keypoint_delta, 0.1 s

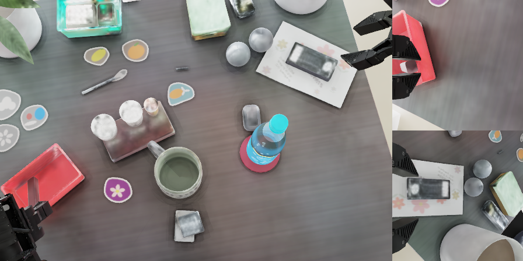R 332 848 423, -45 87 22, 45 0 89, 68. L -324 890 77, -13 94 31, -91 0 -40, 21. Camera 967, 0 96 27, 100 0 0

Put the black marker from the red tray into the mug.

R500500500 L500469501519500509481500493
